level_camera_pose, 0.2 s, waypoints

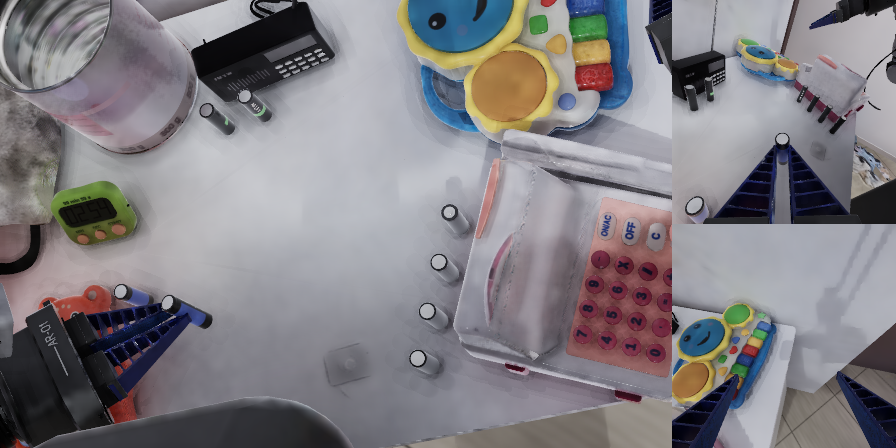R 67 684 359, -33 59 74, 91 0 41, 103. L -368 746 140, 80 29 52, 59 -30 -75, 13. Camera 835, -29 92 25, 95 30 0
R517671340467559574591500541103 L408687285580529552559470425013

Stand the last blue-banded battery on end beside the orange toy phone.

L405688283581531550558476422000
